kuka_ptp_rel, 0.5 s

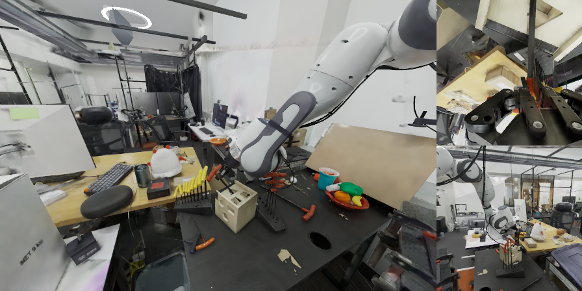R joints 6 57 7 -98 7 189 -26, 754 156 190, 53 16 -83, -40 91 -8, 12. Camera 324 529 564, 71 -61 -35, -65 -76 1

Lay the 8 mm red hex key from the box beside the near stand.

PTP_REL {A1 -5.51, A2 -4.29, A3 6.70, A4 -2.77, A5 -1.37, A6 5.67, A7 -1.13}
GRIP(0.4)
